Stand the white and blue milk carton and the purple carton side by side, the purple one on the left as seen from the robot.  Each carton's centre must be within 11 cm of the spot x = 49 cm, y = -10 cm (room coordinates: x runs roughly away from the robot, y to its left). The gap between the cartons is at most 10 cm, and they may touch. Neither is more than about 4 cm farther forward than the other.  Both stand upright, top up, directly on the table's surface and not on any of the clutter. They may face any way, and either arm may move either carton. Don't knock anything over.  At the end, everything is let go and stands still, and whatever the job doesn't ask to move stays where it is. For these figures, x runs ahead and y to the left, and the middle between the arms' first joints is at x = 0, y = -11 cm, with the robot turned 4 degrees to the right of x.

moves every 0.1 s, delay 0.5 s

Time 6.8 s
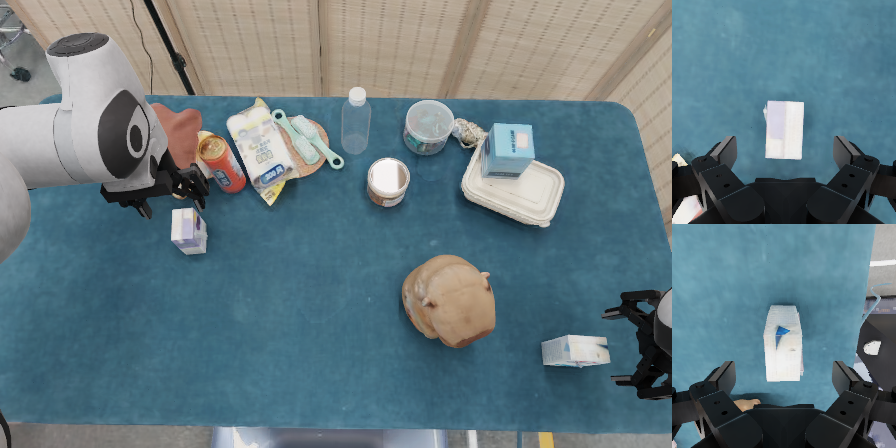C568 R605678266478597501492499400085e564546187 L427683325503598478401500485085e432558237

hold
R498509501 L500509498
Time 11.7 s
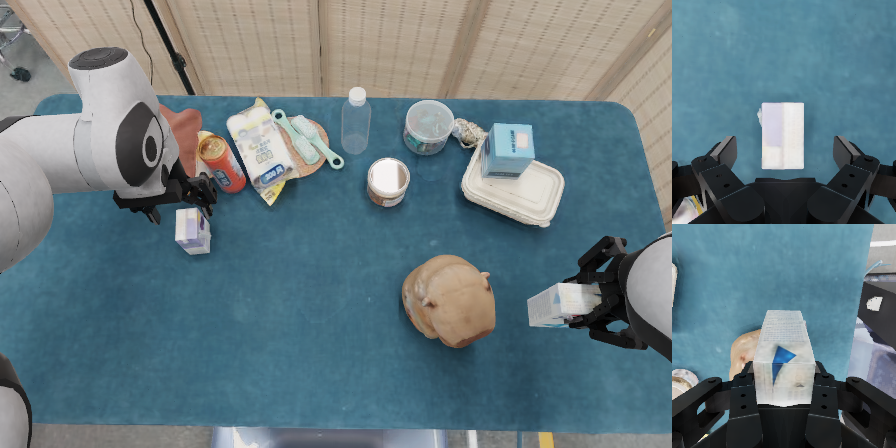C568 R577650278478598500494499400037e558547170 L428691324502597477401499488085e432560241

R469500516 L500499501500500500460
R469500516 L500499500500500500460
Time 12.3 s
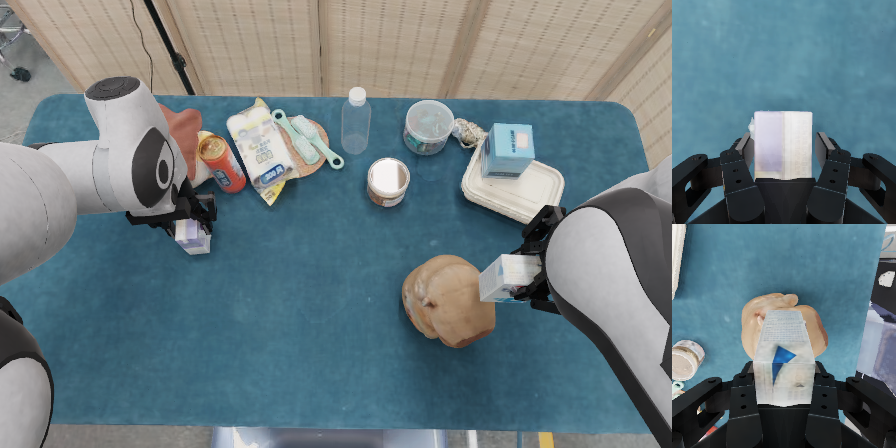C568 R559646286477597500496499400037e557546174 L429699323502597478401499487050e432563244

R469501516
R469502516
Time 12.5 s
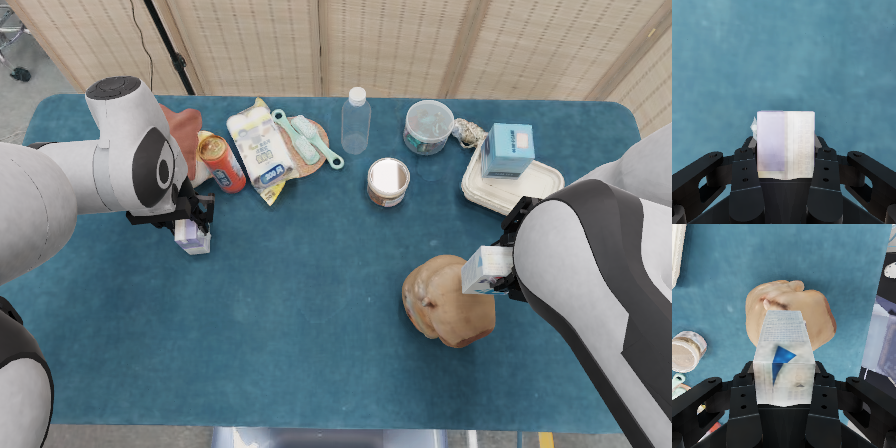C568 R552646289477597500496499400037e557546176 L429699323502597478401499487037e432563244

R469503516 L500495500
R470504516 L500491500
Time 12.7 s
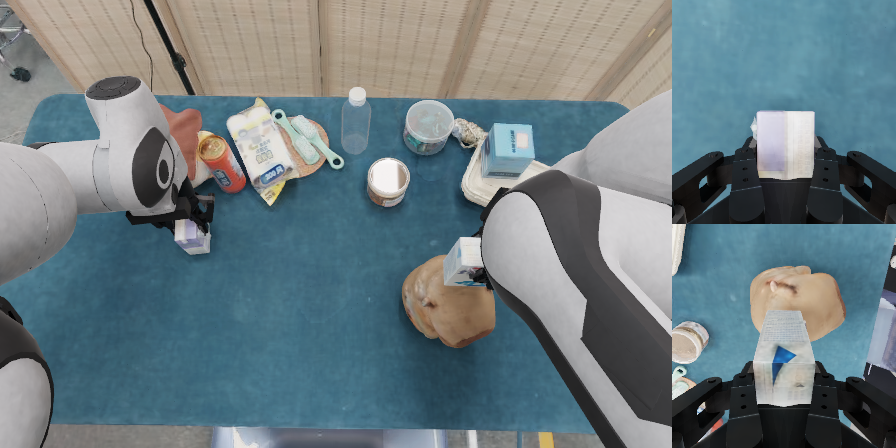C568 R546646292477597500496499400037e556546179 L429699323502597478401499487037e432563244

R473506514 L500486499
R476506512 L500485499
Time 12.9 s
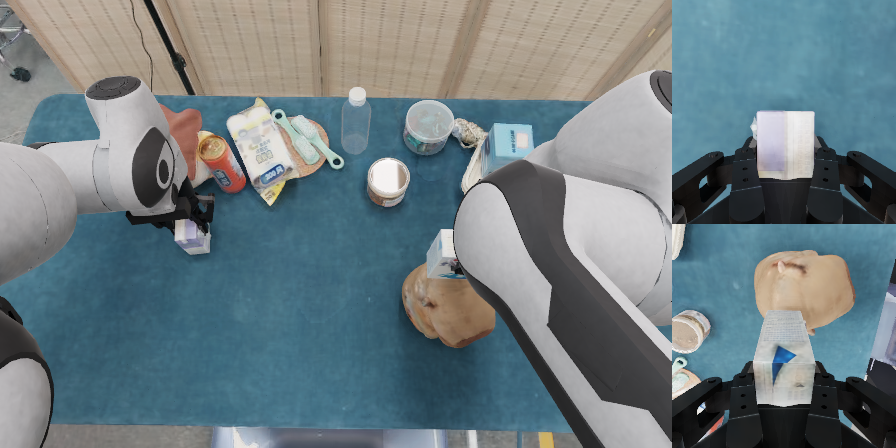C568 R540646295477597500497499400037e555546182 L429699323502597478401499487037e432563244

R488503506 L500491499
R493502504 L502490499
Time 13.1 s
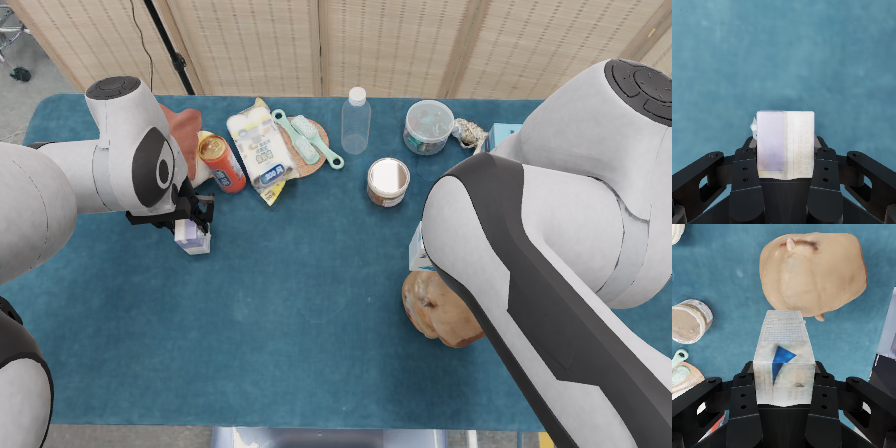C568 R533647298477597500497499400037e554546186 L429699323502597478401499487037e432563244

R494502504 L503489499
R494502504 L502489500
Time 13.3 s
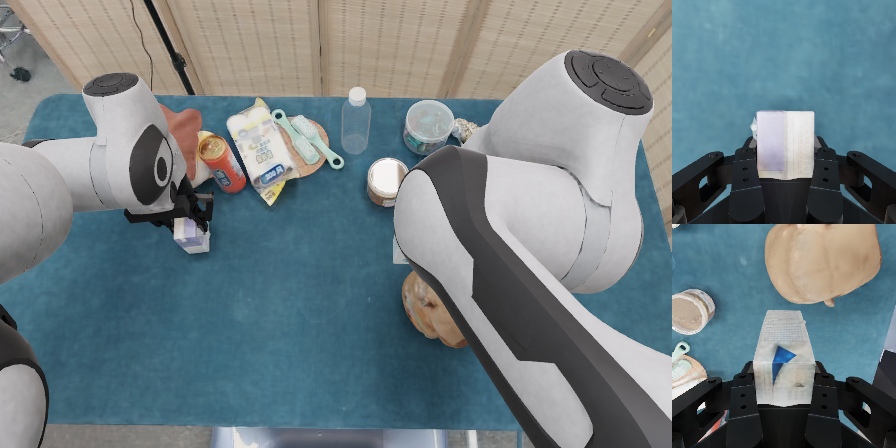C568 R529648300477597500497499400037e553546189 L429698323502597478401500487037e432562243

R492503504 L503490499
R493503503 L503494499
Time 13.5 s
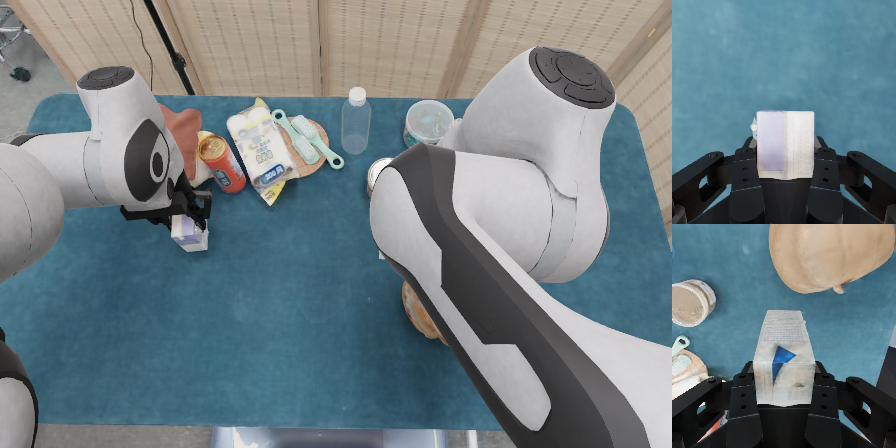C568 R523649303477597500497499400037e552546192 L429694323502597478401500487037e432561241

R493503503 L503493499
R493504504 L503493499
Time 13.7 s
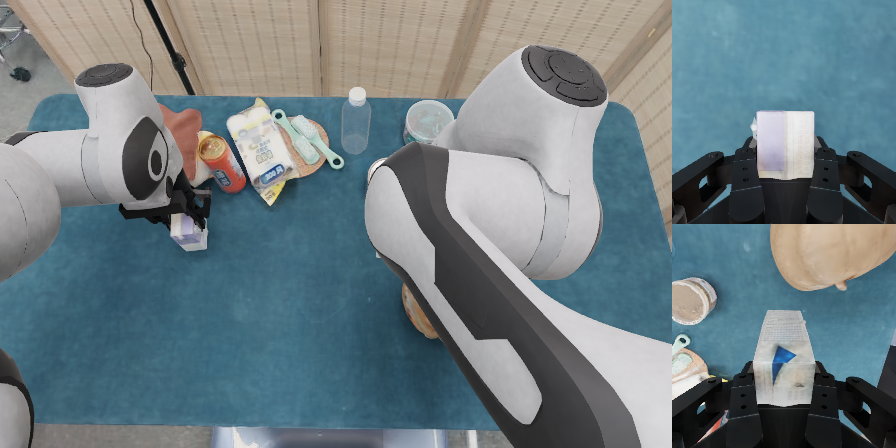C568 R522650304477597500497499400037e552546193 L429692323502597478401500487037e432560240

R495503504 L503494499
R494503503 L503495499
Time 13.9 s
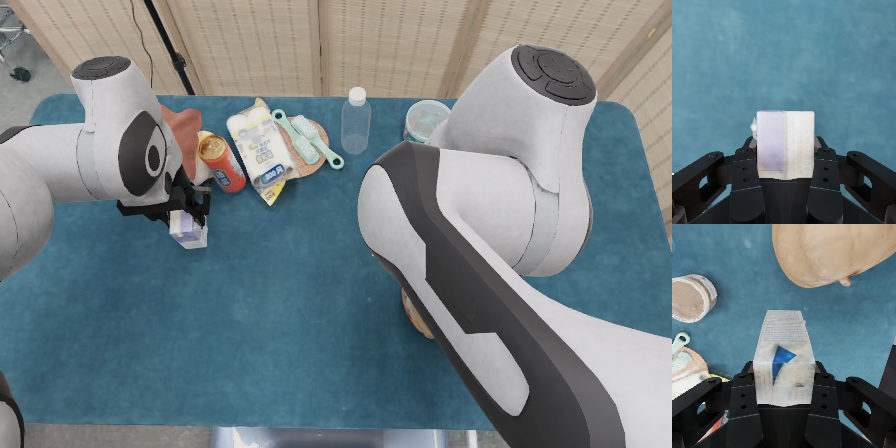C568 R521650304477597500497499400037e552546194 L430690322502597478401500487037e432559239

R494503503 L502497500
R494503503
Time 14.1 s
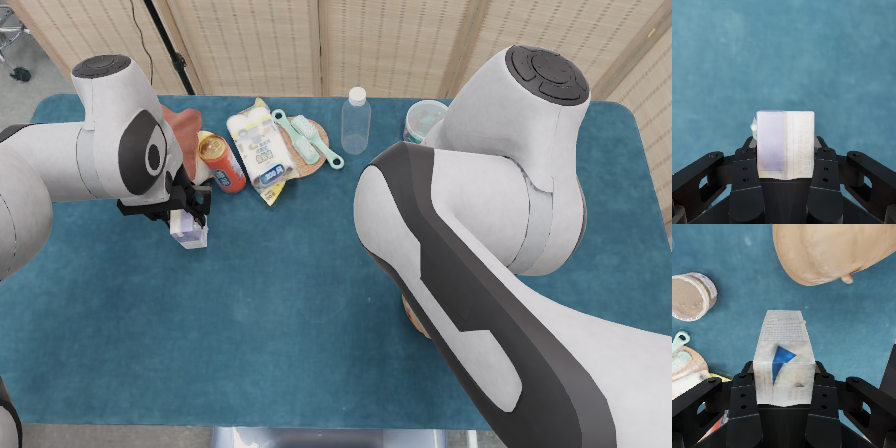C568 R520651305477597500497499400037e551546195 L431688322502597478401500487037e432559238

R496502503
R497501501
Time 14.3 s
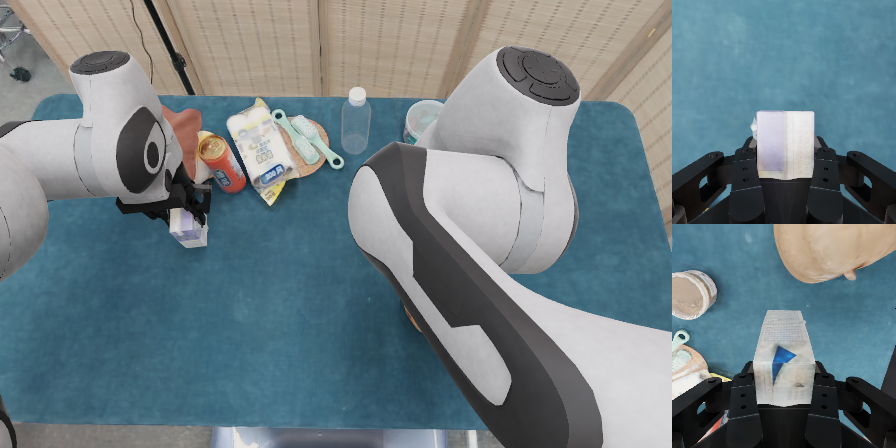C568 R519652305477597500497499400037e551546196 L431687322502597478401500487037e432558237

hold
hold
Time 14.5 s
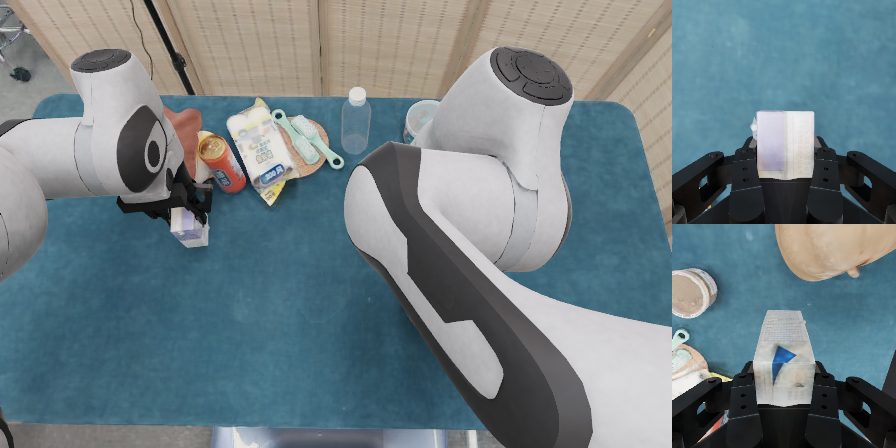C568 R518652306477597500497499400037e551547197 L432686322502597478401500487037e432558237

R496507502 L511500498500492500490
R494514503 L523500496500484500490
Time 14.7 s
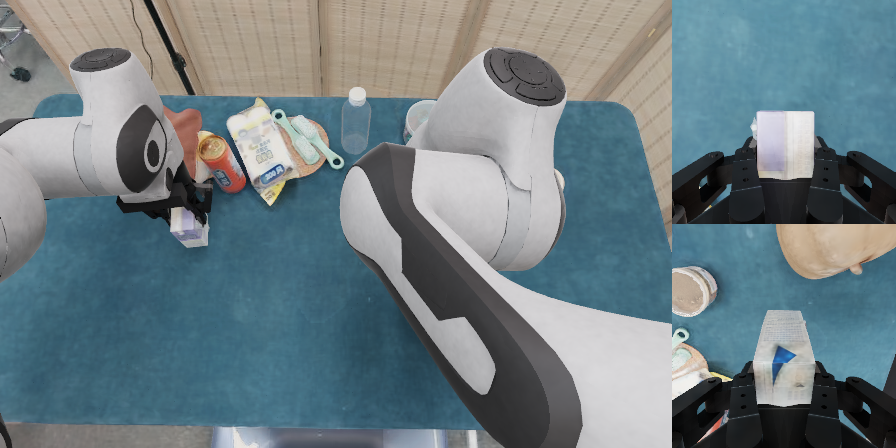C568 R517653306477597500497499400037e550547198 L432686322502597478401500487037e432558237

R491522504 L534500493500481499490
R491524505 L535500492501481500490
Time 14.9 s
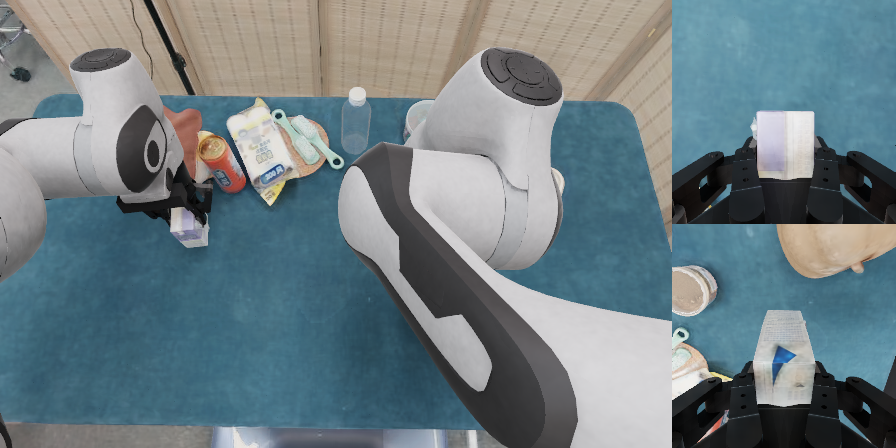C568 R517653306477597500497499400037e550547198 L432686322502597478401499487037e432558237

R490523505 L532500492501481500490
R491522505 L533499492500481500490
R490522505 L534499492500481499490
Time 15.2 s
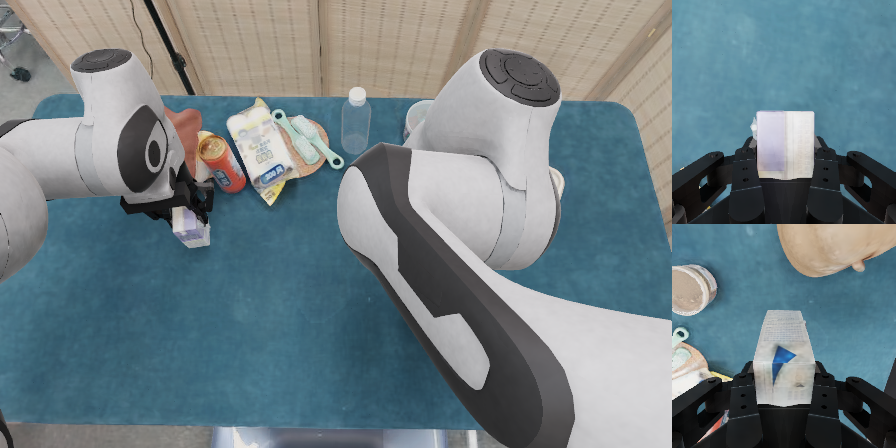C568 R516654307477597500497499400037e550547199 L434686322504597478402499479037e433558237

R491522505 L533499493500481499490
R491523505 L533500492501481500490
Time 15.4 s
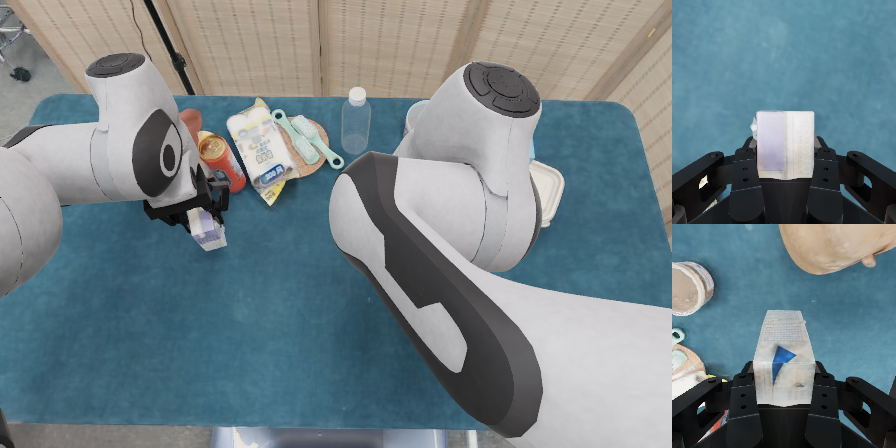C568 R514659307477597500496499400037e549548202 L441686320507597478406499466037e434557236

R491523505 L533500491500482500490
R492523505 L534501492501482500490
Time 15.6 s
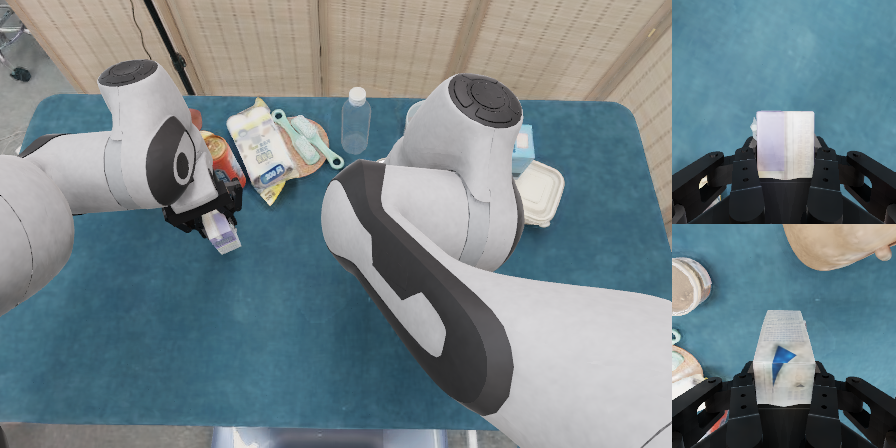C568 R513663308477597500496499400037e548548205 L446686319509598480410499456037e435556234

R492523504 L532502492500481499490
R495520503 L526506494501481500490
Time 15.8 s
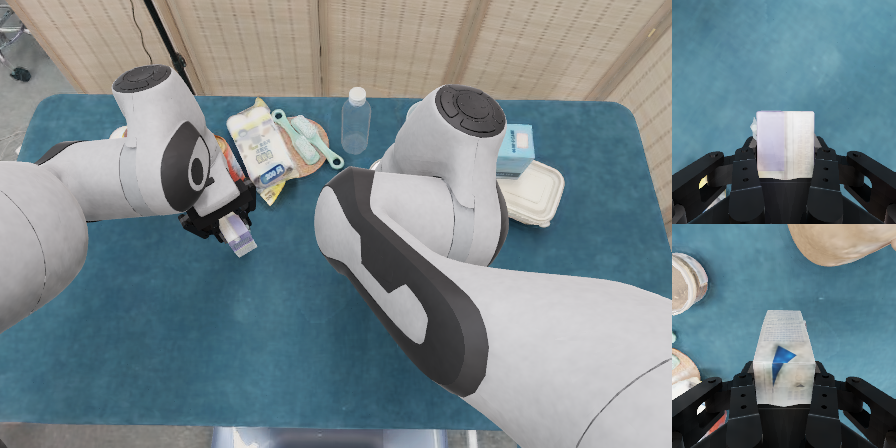C568 R511668309477597500496499400037e547549208 L453686318512597481417499444037e436556233

R496516502 L523508494500481500490
R497512502 L515509497501481500490
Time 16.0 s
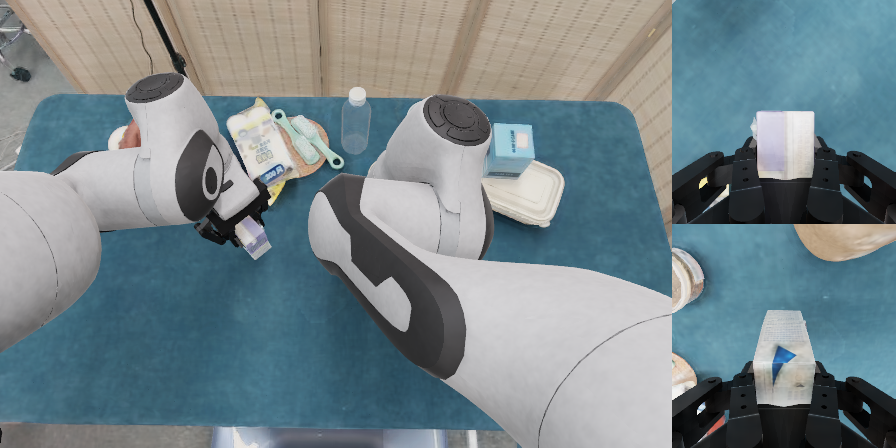C568 R509672310477597500496499400037e546551211 L460686317514597483426499432037e437555232

R497511502 L510510498500481499490
R498512502 L505510499501481500490
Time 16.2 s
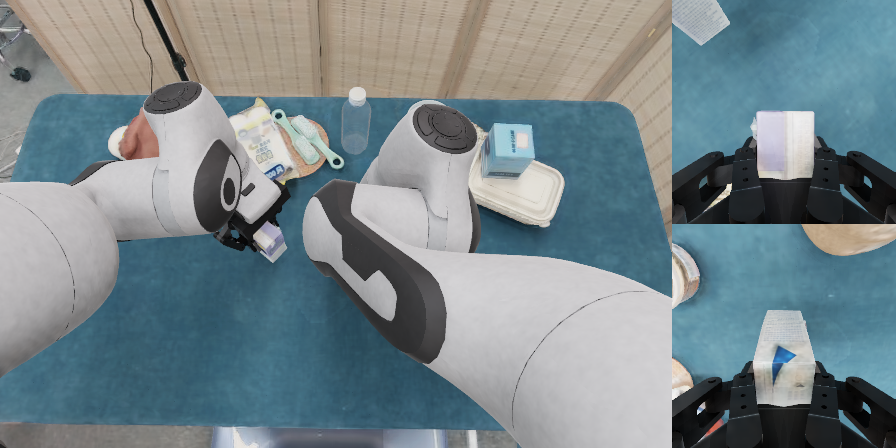C568 R507678311477597500496499400037e545553216 L468687315517597485439499421037e439555230

R498512501 L505511499500481500490
R499511501 L506511499501481500490
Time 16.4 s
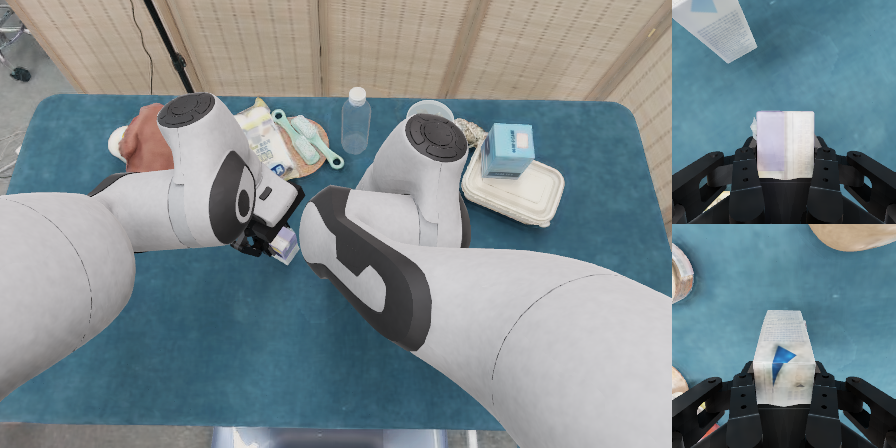C568 R506682311477597500496499400037e544554218 L473688314518597487447499415037e440555230

R499510501 L503511499500483499490
R499507501 L501507500501489500490
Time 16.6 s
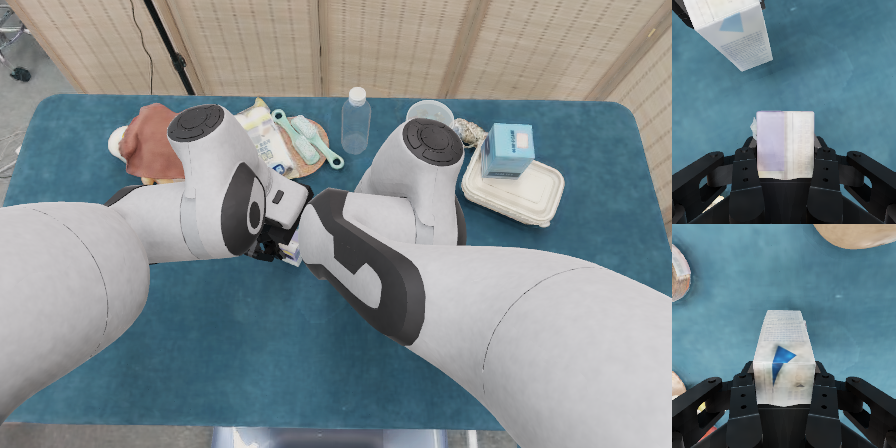C568 R506685311477597500496499400037e544555220 L477690313520598491463499407037e441555230

R499506501 L501505500500496500490
R499506500 L501505501
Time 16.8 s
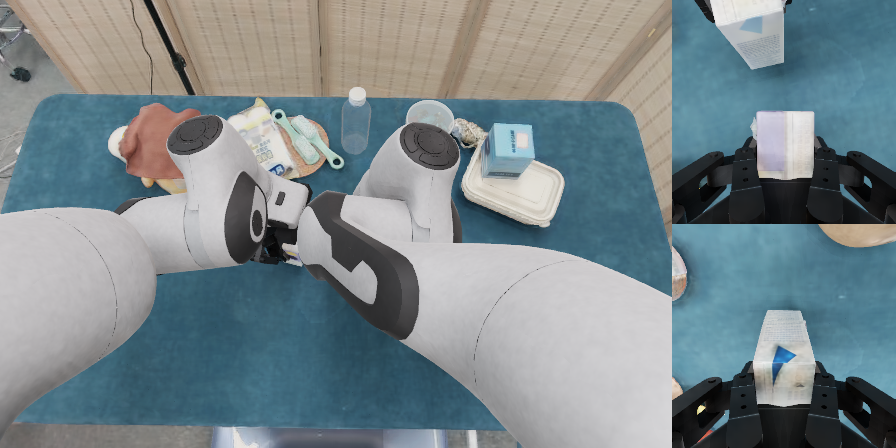C568 R506687312477597500496499400037e543556222 L477692313521598494477499403037e442555230

R500507500 L500508500
R500507500 L500507500
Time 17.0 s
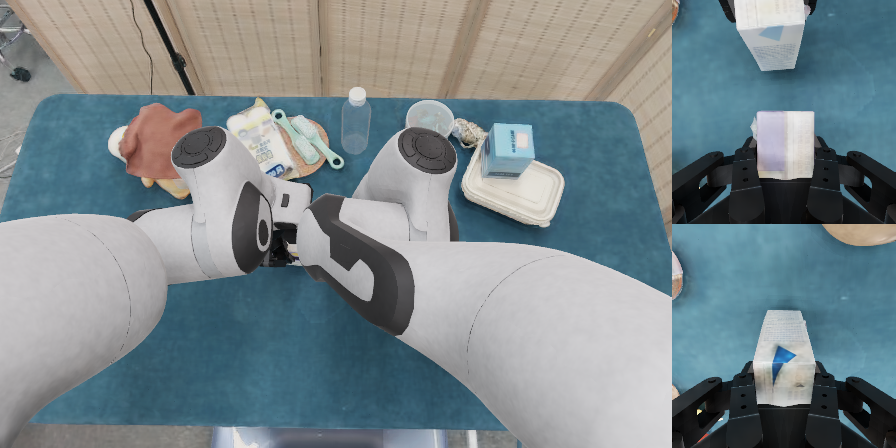C568 R505690312477597500496499400037e543556223 L478694313522598497491499400037e443556231

R500507501 L501506500
R500504501 L501503500
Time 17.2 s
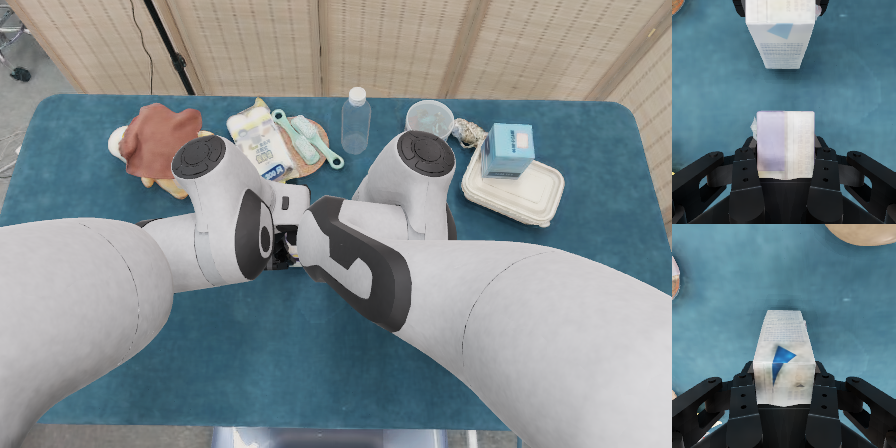C568 R505691312477597500496499400037e543557224 L478696313522598499497499400037e444556231

L500502501
hold
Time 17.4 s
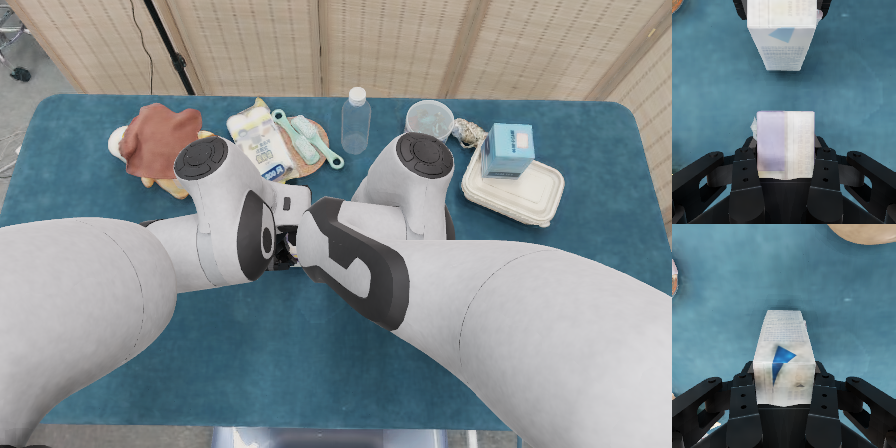C568 R505692312477597500496499400037e542558225 L478697313522598498497499400037e444556232

hold
hold
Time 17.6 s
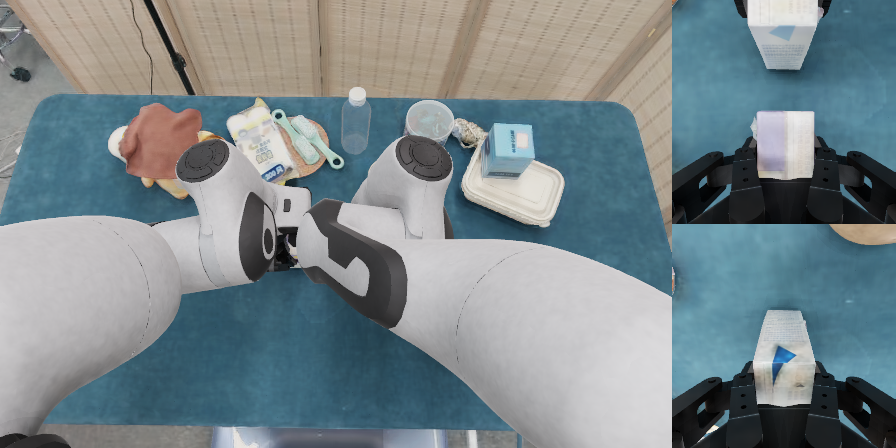C568 R505693312477597500496499400037e542558226 L478698313522598498497499400037e444557233

hold
hold
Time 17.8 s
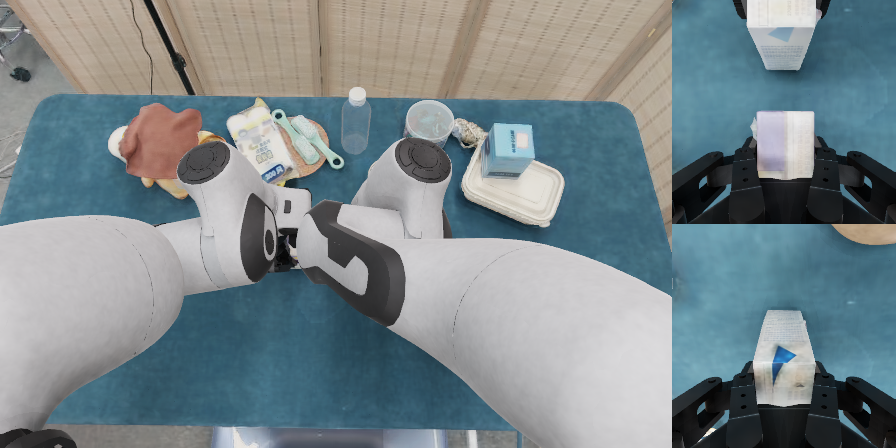C568 R505695312477597500496499400037e542558226 L478699313522598498497499400037e445557233

hold
R500499499500499500540 L501499500500499500540
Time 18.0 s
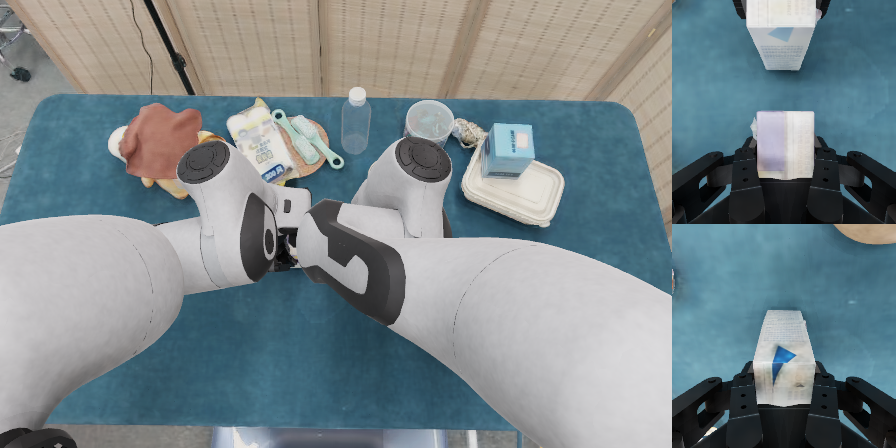C568 R505694312477597500496499400037e542558227 L478699313522598499497499400037e445557233

R500498499500499500540 L501499500500499500540
R500498500500500500540 L500498500500499500540
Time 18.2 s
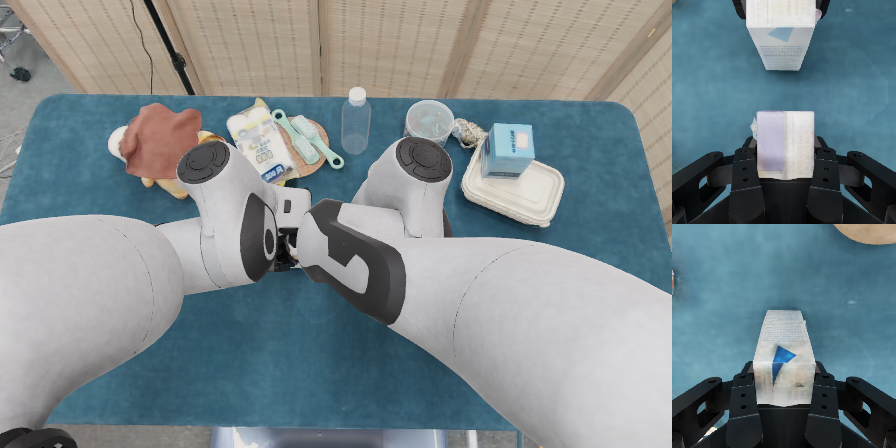C568 R505694312477597500496499400037e542558227 L478699313522598498497499400037e445557233

R500500500500500499539 L500498499500500500540
R502495499500500499530 L498491498500500500531
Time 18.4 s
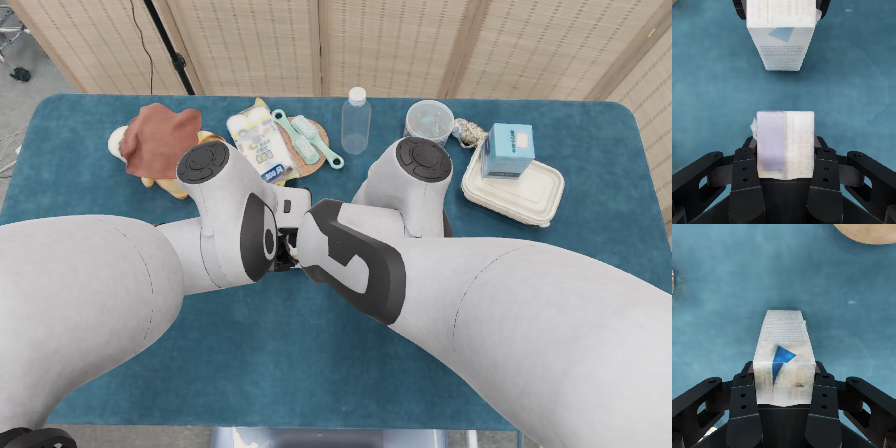C568 R505694312477597500496499400037e542558227 L478699313522598498497499400037e445557233

R504487499500500499521 L496485498500500500523
R508472499500500500512 L492471498500500500514
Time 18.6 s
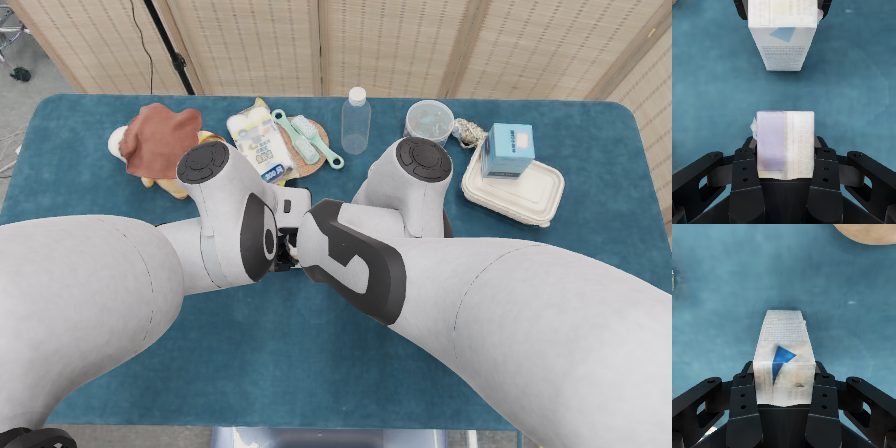C568 R505694312477597500497499400042e542558226 L478699313522598499498499400041e445557233

R511464499 L489463498499500501506
R512459499 L488456498
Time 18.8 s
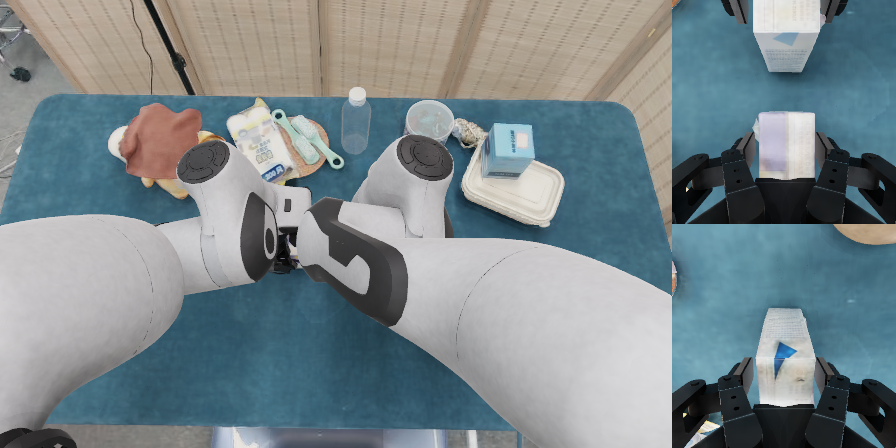C568 R505693312476597500497499400059e542558226 L479698313522597499498499400058e444557233

R512458498 L488455498
R509466498 L490464498
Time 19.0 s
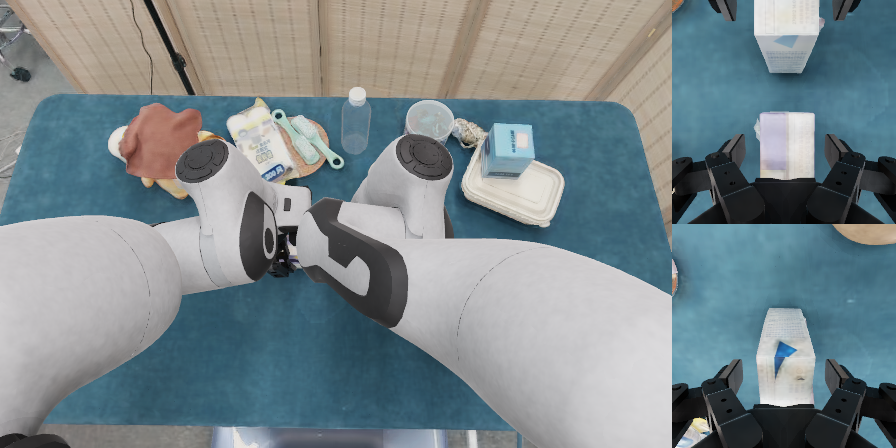C568 R505692312477597500497500400077e543557225 L478697313523597499498500400075e444556232

R508474499 L492473498
R504491500 L496489498
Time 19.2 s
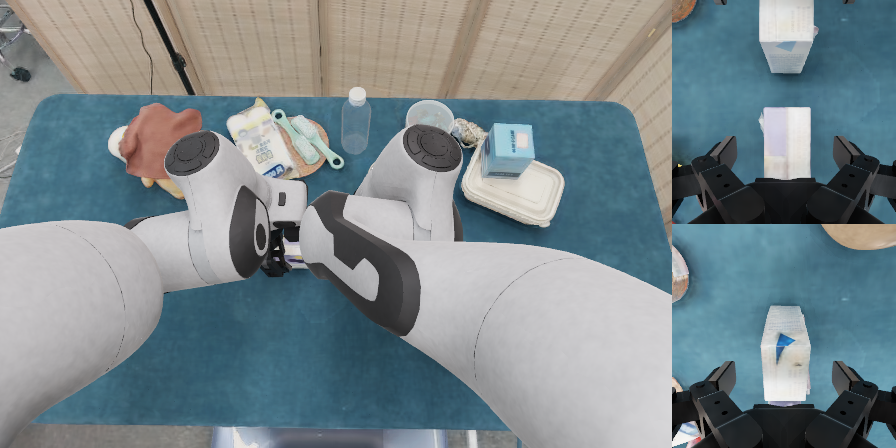C568 R507685312476597501497500400085e544555221 L477691314523597500498500400085e442554228

L498498499
R501504500 L499502499
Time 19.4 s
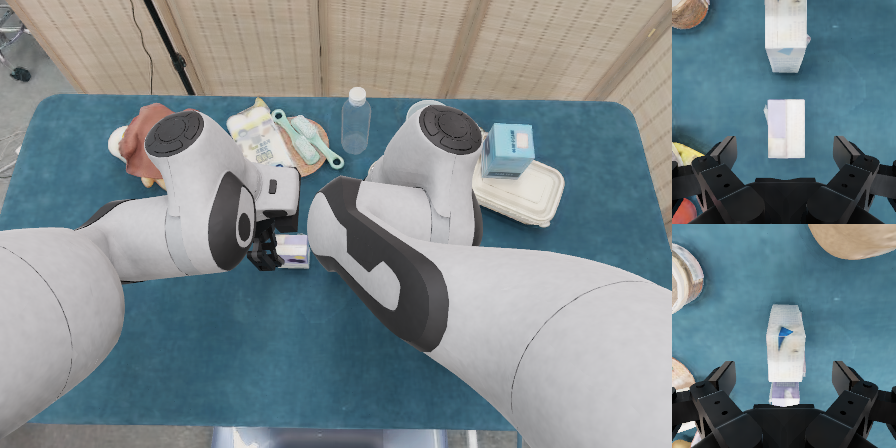C568 R509676312476597501497500400085e546552215 L475681314522597499498500400085e439551222

R501503501
hold
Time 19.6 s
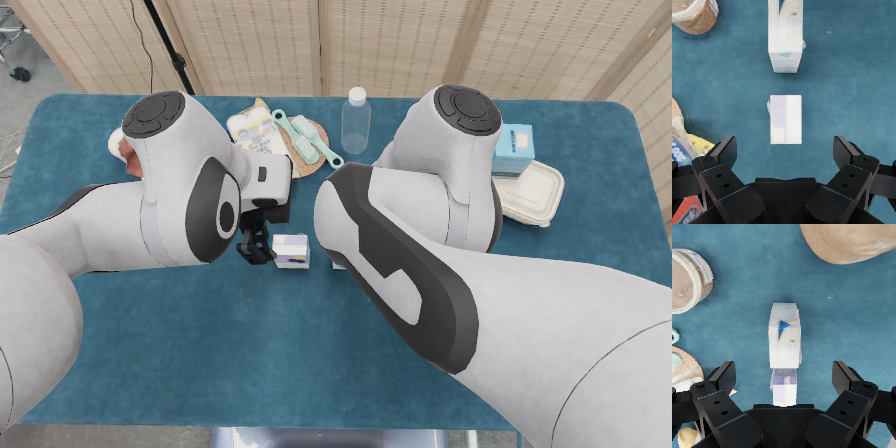C568 R511669312476597501497500400085e547550211 L473674313522597499498500400085e436549217

hold
hold
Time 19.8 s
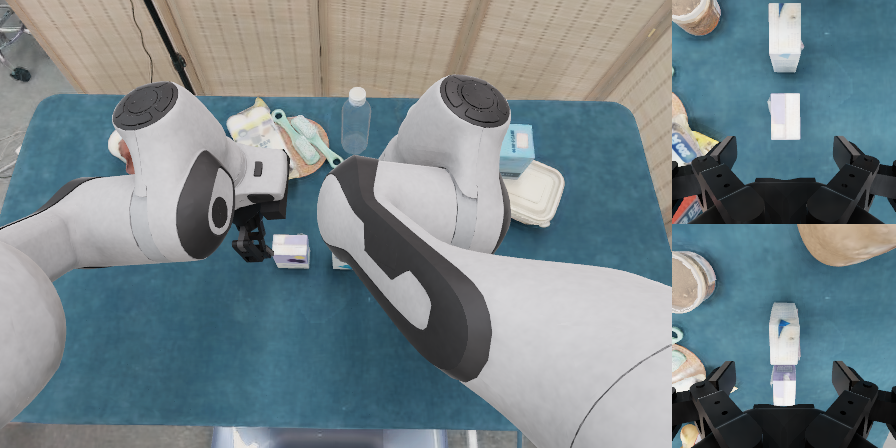C568 R511667311476597500497500400085e547550209 L472672313522597499497500400085e435549216

hold
hold
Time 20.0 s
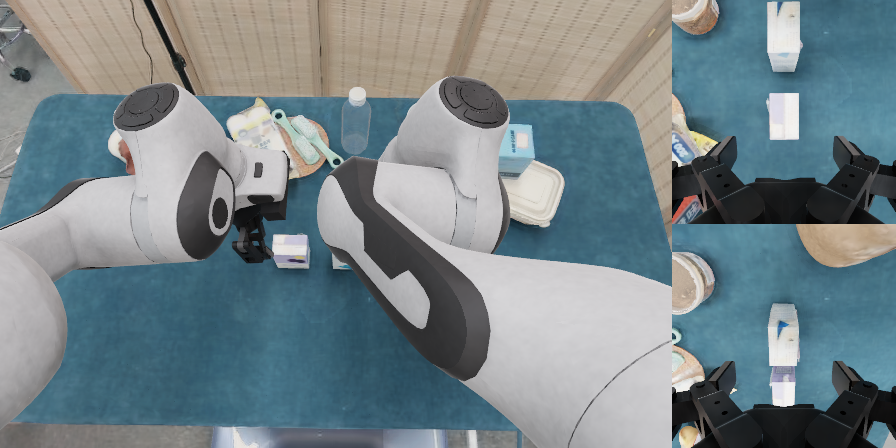C568 R511667311476597500497499400085e547550210 L472672313522598499497499400085e435549216

hold
hold
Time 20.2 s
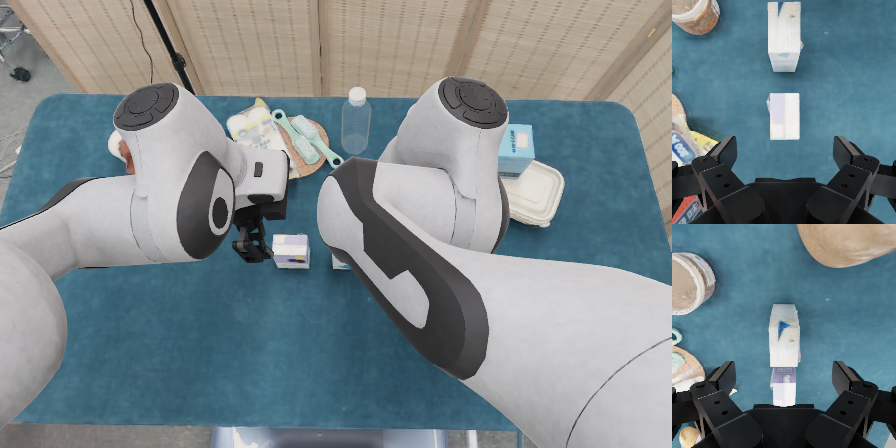C568 R511667312477597500497500400085e547550210 L472672313522598499498499400085e435549216

hold
hold
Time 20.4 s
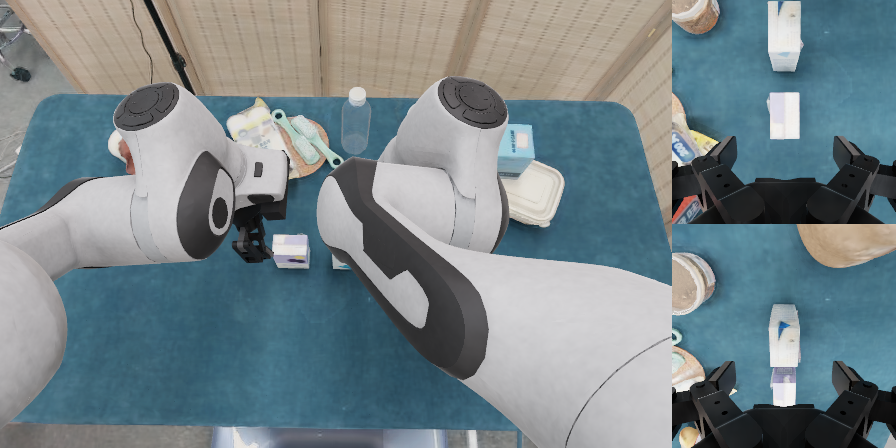C568 R511668312477597500497500400085e547550210 L472672313522598499498499400085e435549216

hold
hold
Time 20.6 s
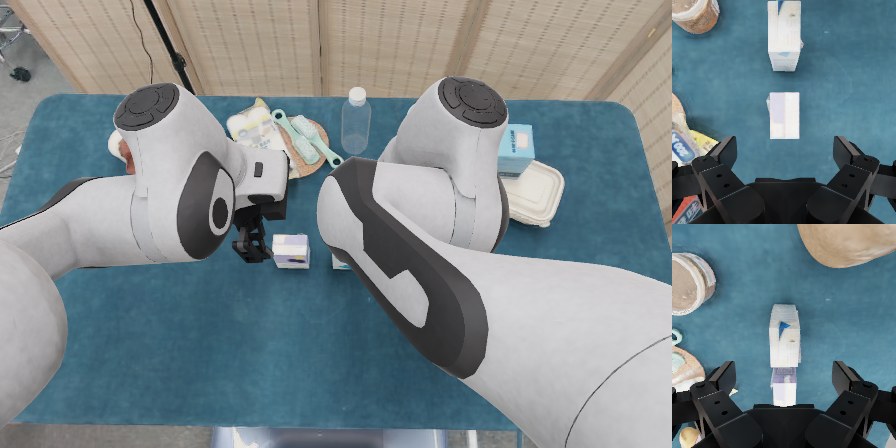C568 R511668312477597500497500400085e547550210 L472672313522598499498499400085e435549216

hold
hold
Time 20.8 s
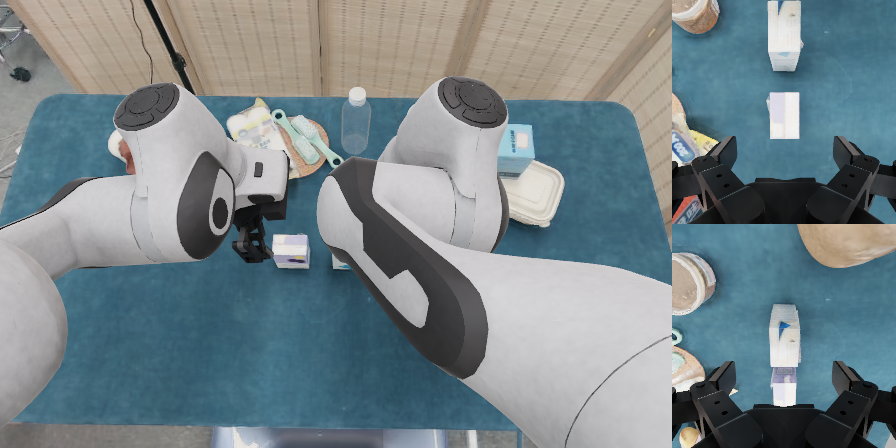C568 R511668312477597500497500400085e547550210 L472672313522598499498499400085e435549216

hold
hold
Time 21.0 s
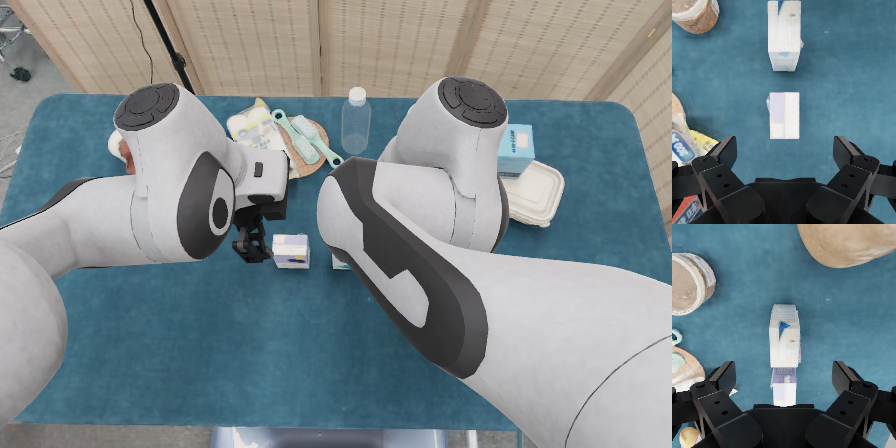C568 R511668312477597500497500400085e547550210 L472672313522598499498499400085e435549216

hold
hold
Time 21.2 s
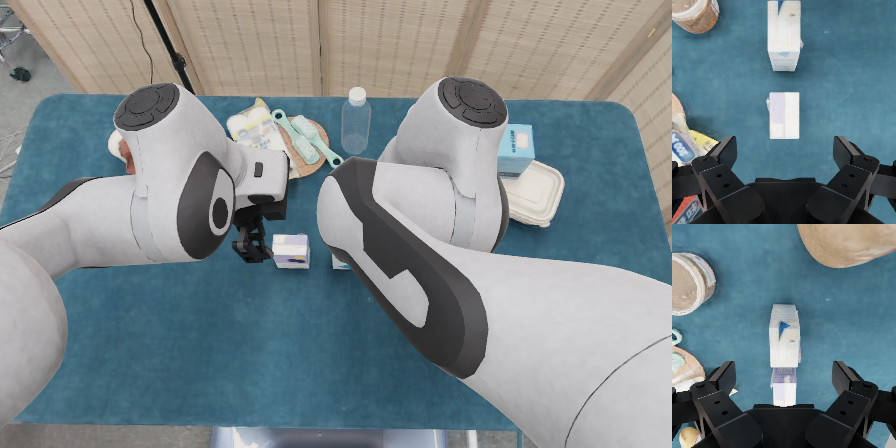C568 R511668312477597500497500400085e547550210 L472672313522598499498499400085e435549216

done
